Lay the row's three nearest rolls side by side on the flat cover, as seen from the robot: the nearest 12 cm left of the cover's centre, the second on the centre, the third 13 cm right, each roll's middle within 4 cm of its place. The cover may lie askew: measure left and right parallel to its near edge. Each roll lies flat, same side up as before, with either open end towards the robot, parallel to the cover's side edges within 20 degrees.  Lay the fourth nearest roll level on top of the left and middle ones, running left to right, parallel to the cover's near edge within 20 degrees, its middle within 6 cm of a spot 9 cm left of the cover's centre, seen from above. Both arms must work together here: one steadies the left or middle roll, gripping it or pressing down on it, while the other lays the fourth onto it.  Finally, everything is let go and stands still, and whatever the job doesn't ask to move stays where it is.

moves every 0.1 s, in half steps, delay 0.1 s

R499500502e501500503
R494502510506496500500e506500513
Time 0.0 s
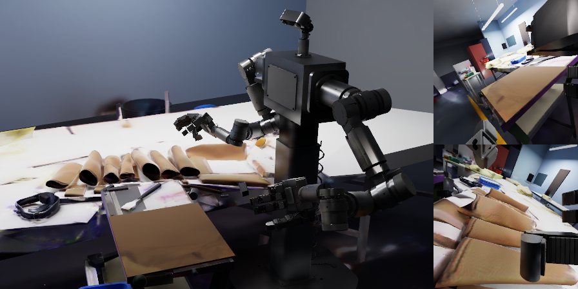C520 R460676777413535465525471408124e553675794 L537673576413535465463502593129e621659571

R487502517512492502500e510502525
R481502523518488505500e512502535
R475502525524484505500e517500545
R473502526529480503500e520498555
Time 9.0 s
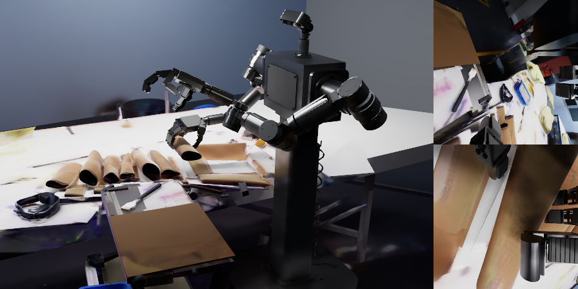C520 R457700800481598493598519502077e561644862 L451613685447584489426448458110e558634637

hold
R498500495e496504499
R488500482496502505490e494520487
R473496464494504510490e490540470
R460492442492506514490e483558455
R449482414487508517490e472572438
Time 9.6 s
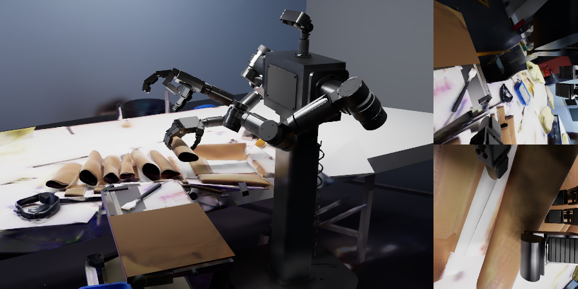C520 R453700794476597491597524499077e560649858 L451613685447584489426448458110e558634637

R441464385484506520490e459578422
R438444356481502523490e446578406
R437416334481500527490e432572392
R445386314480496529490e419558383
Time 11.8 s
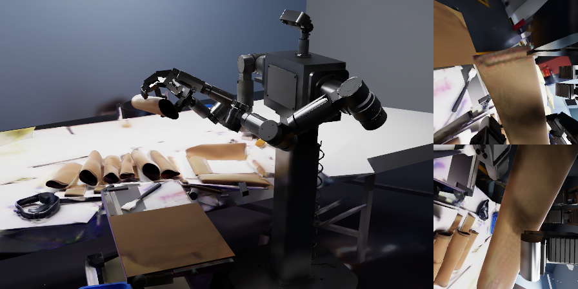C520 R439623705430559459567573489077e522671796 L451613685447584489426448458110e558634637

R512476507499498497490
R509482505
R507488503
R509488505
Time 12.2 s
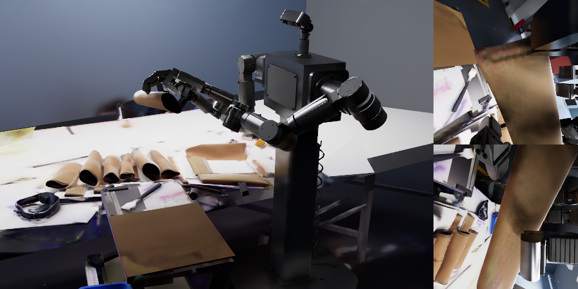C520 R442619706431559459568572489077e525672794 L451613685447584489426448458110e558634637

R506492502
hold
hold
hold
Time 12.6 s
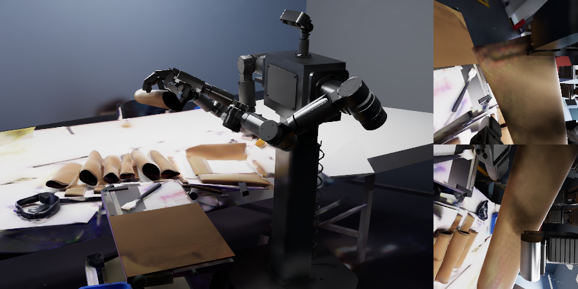C520 R442617707431559458568572489077e526672794 L451613685447584489426448458110e558634637

L500500500500500500460
L500498500500500500460
L500498500500500500460
L500500500500500500460
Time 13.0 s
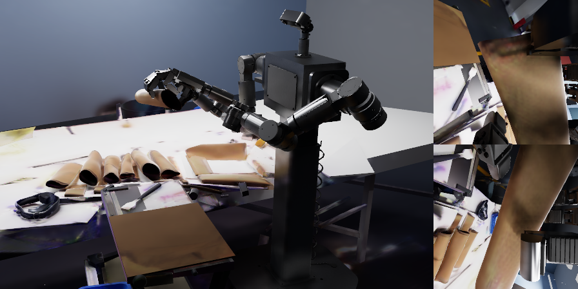C520 R442617707431559459568572489077e526672794 L451613685447585490425449458081e558634637

L500500500500500500460
L500498500500500500460
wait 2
R499500502500500500540
R499500502500500500540
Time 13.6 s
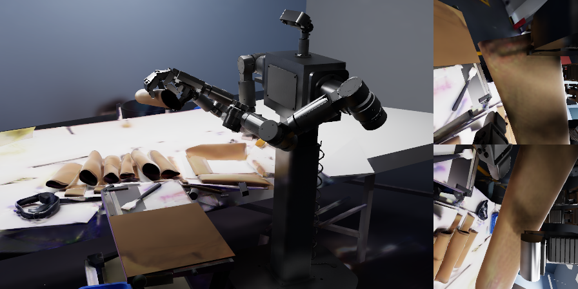C520 R442617707431559459568572489077e526672794 L451613685448585490425449458081e558634637

R502498501500500500540
R504496501500500500507
R510490506
R515484510
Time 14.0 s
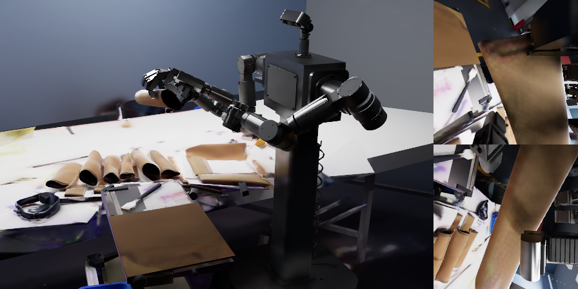C520 R443617707431559459568572489106e527672794 L451613685448584489426448458081e558634637

R517482511
R517482511
R510490506
R504498501
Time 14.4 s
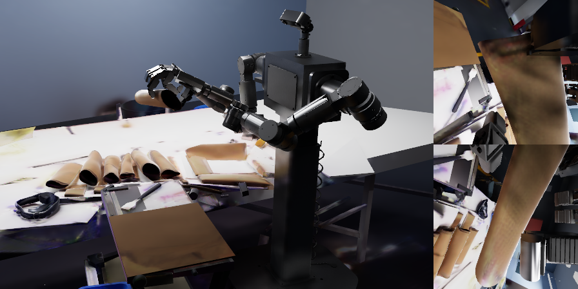C520 R446613710431559459568572489106e529673793 L451613685448584489426448458081e558634637

hold
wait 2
L494516472506492496490e503506497
L482558390524474488490e509526482
L484616290546452481490e520552460
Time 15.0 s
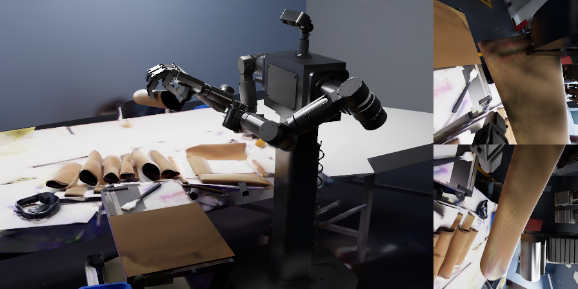C520 R446613710431559458569572489106e529673794 L450615679450586491427452451081e558636636

L509672210559430475490e534570445
L515614315534454485490e522542466
L549626305531448486490e530544462
L611684206546416486490e552566443
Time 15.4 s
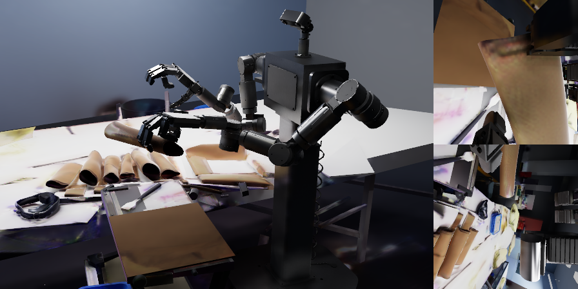C520 R446613710431559459569572489106e529673794 L452643631462593504450483415081e564646627

L586630304527442487490e537544461
L610610330519446490490e540538464
L666628285524426494490e557548451
L675618306518428492490e556542455
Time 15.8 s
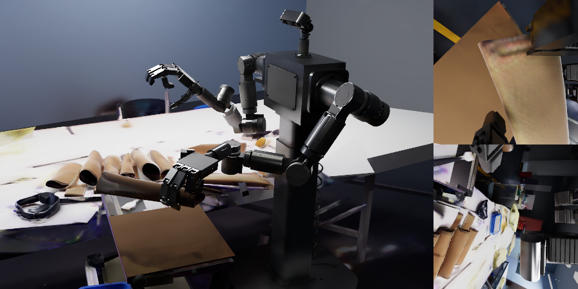C520 R446613710431559459569572489106e529673794 L476672583466594508498508400081e572656618

L611560395508458497490e533524474
L545522462501484498490e515510489
L507504492
hold
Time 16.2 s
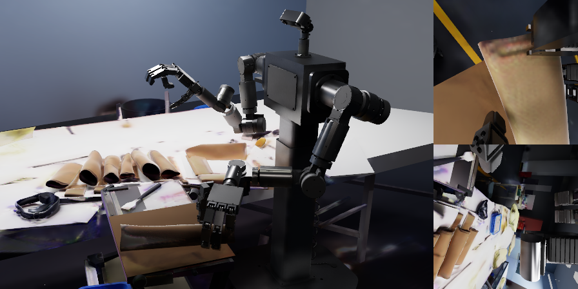C520 R446613710431559459569572489106e529673794 L496685563467594504525513404081e580661612

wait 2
R497506501e499500504
R492526503503500497500e501502513
R485552511507500492500e505504526
R479578520509500488500e508504540
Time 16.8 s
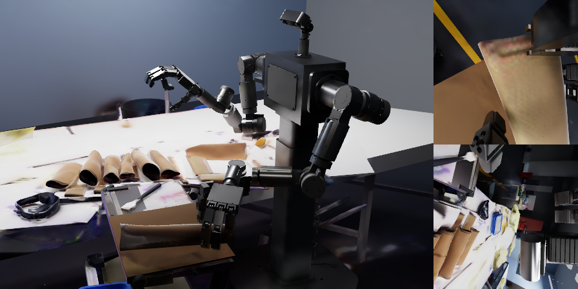C520 R446617710432561459570571490106e529673796 L496684563467594504525513404081e580661612

R476600529512498485500e510504551
R472616540515500484500e513502561
R471628553513500482500e514500570
R472634566516500480500e514494576
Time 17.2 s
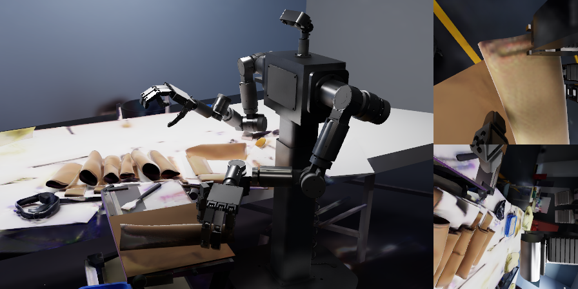C520 R440639717441572463578562497106e532674808 L496684563467594504525513404081e580661612

R475638582516502480500e514490580
R479634595516502480500e516484581
R481630606519502479500e516478581
R482618613516504480500e512472580
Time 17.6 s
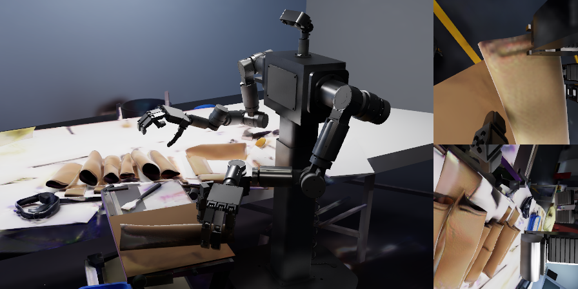C520 R435669735454584472587549503106e535671825 L496684563467594504525513404081e580661612

R487606617514504480500e509468576
R491592619515502482500e508464574
R490576616515502484500e504462568
R492560610512502485500e503462559
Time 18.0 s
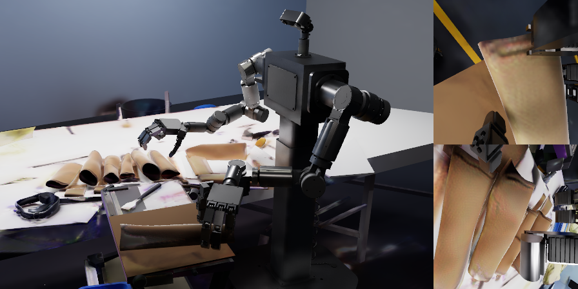C520 R432691760467592482594535506106e537664841 L496684563467594504525513404081e580661612

R493544602509502487500e501462552
R493534590510502491500e498464544
R495524573507502492500e497468535
R494514560507500494500e498474527
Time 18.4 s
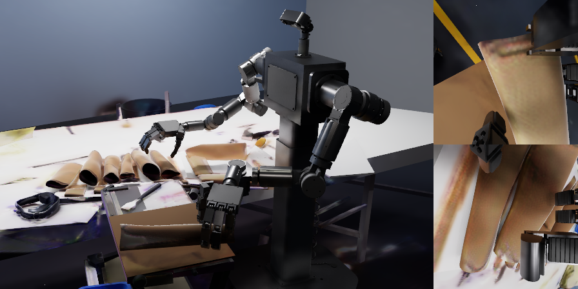C520 R431700781475596488597525506106e537657852 L496684563467594504525513404081e580661612

R496510544504500495500e499480519
R497504525e498488510
R499500508e499496504
hold
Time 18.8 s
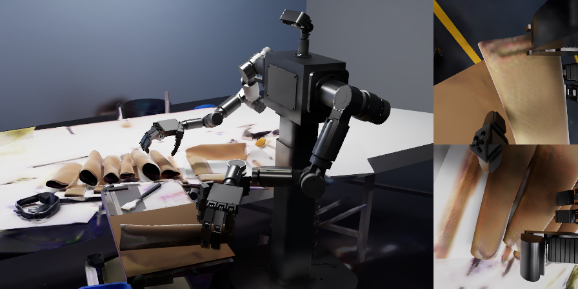C520 R430702789478597491597522506106e537653856 L496684563467594504525513404081e580661612

hold
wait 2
R509504504500500500481 L498512499502500501490
R518508509500500500481 L496524500
R520508510501500498508 L496528499504502500490
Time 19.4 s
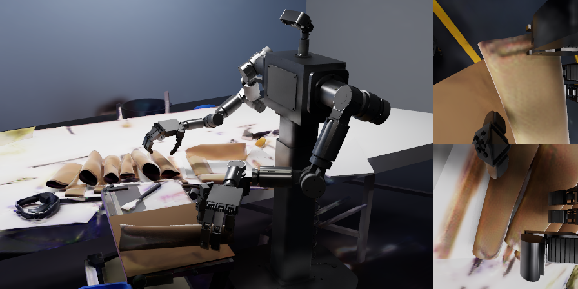C520 R432703789478597491597522506083e537653856 L496686563467594504525513404081e580661612

R514506508 L498522499
R507514503 L498514499
R502524501 L500514500
R500528500 L500514500
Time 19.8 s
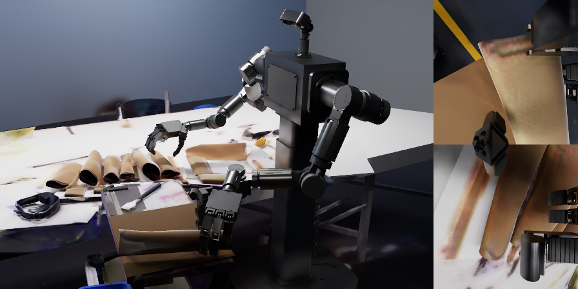C520 R434705791479597491597522506085e539652857 L495690563467594507524515404081e580661612

R500526500 L500514500
R500524500 L500514500
R500524500 L502512501
R500526500 L500510500
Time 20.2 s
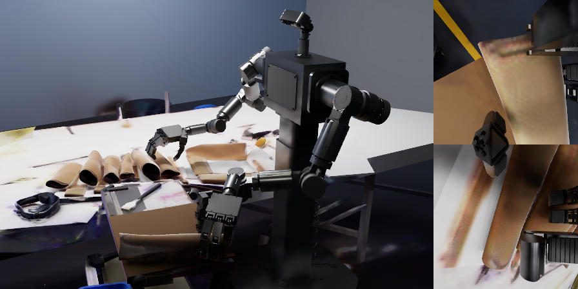C520 R434711791479597491597522506086e537653856 L495693562467594506525515404081e580662612

R498518499 L500508500
R498510499
R500508500
R511504504
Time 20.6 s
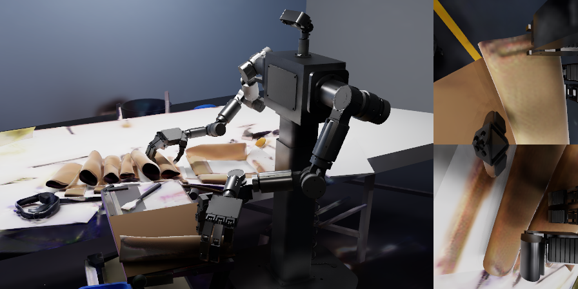C520 R434714791478597491597522506086e535654855 L495694562467594506525515404081e580662612

R522502509
R526500510
R526500510e509486516
R526502510e507486516
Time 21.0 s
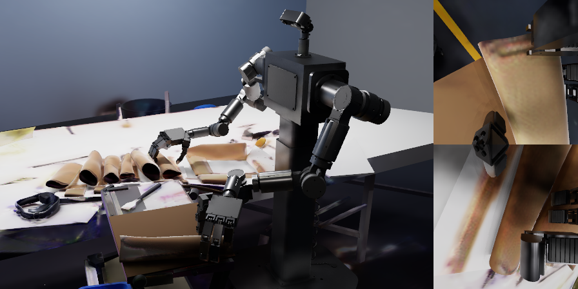C520 R438714793478597491597522506088e538653856 L495694562467594506525515404081e580662612

R526502510
R526502510
R517502506
R495502496
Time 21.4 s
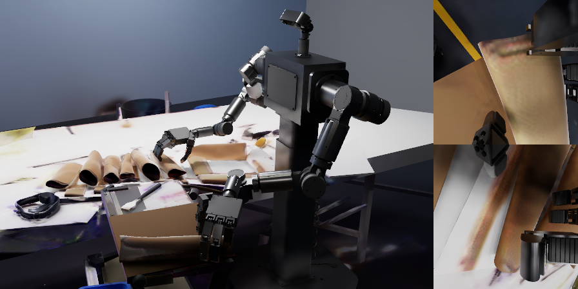C520 R443714795478597491597523506088e540651859 L495694562467594506525515404081e580662612

R480500490
R475498488
R474498490
R478498491
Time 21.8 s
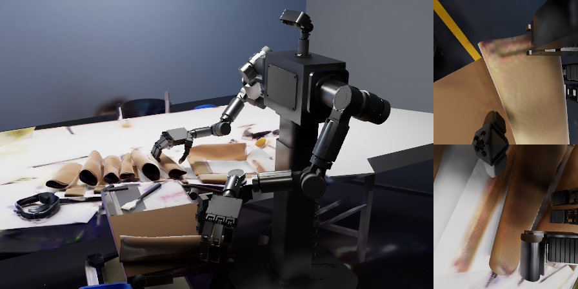C520 R440715793478597492597522507087e538651858 L495694562467594506525515404081e580662613

R489512496
R496524499
R498516499
R500518500
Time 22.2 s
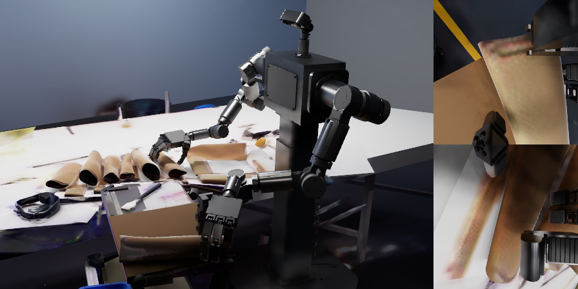C520 R437718792479597492597522507087e535653856 L495694562467594506525515404081e580662613

R500524500
R500516500e482500497
R498508499500500500493e485496501
R498506499500500500493
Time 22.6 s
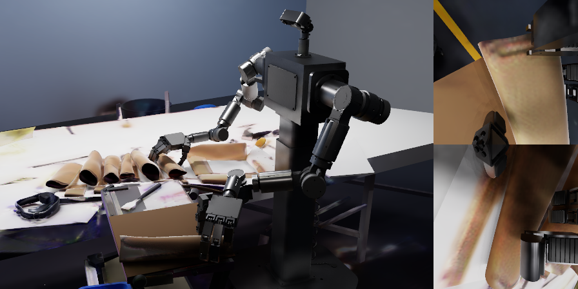C520 R437721792478597491597523506083e533654854 L495694562467594506525515404081e580662613

R500506500502500501460 L500500500500500500530
R500502500500500500460 L500498500500500500530
R500502500500500500460 L500498500500500500530
R500502500502500501460
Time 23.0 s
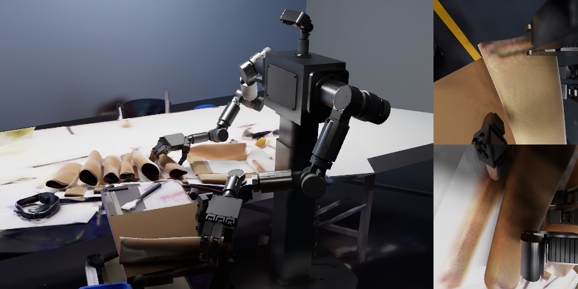C520 R437721792478597491597523506076e532654854 L495694562467594506525515404096e580662613

R500500500500500500460 L500496500
Re487492506 L500494500
R500492500e490488509 L501488498
R500484500 L503482499
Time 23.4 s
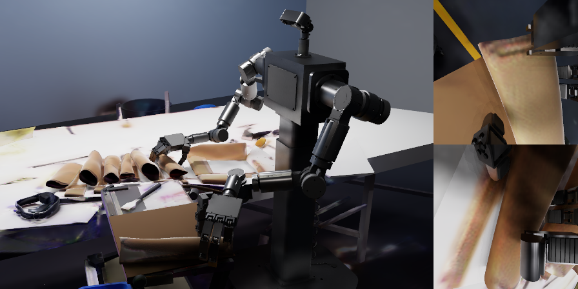C520 R437721792478597491597523506075e531653855 L495693563466594506524515404097e580662612

R501480503 L503486499
R504474501 L501492498
R504474501 L500494500
R504478501 L500494500
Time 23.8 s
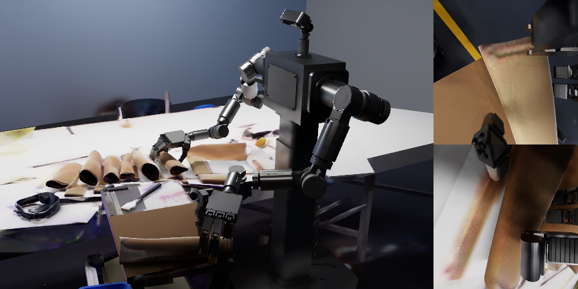C520 R438717792478597491597522507075e532651857 L495691563466594507524515404097e580662612

R504476501 L500494500
R504474500 L500494500
R504476500 L501494498
R504478500 L501494498
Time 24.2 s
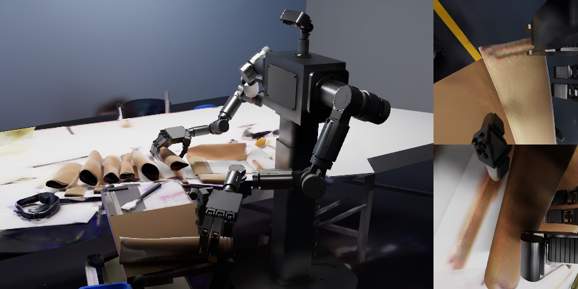C520 R438712792478597491597522507075e534648860 L495690563466594507524515404097e580662612

R504476500 L503486499
R504474500 L503478499
R504474501 L501474496
R504478500 L501478496
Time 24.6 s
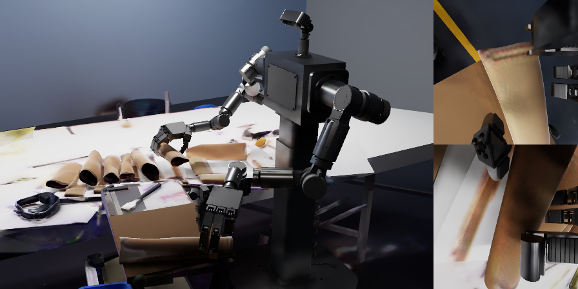C520 R439706793478597491597522506075e536646862 L495686562467594507524515404097e580662612

R504478500 L501476498500500500509
R504476500 L500474500500500500509
R504474500 L500472500499500502505
R504478500 L500476500
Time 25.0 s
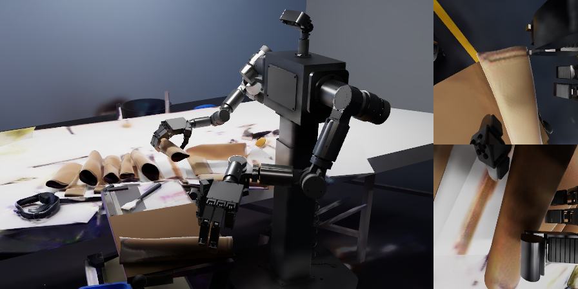C520 R439701793478597492597522506075e538644864 L496681562466594506524515404104e580661611

R503490499 L500488500
hold
hold
hold
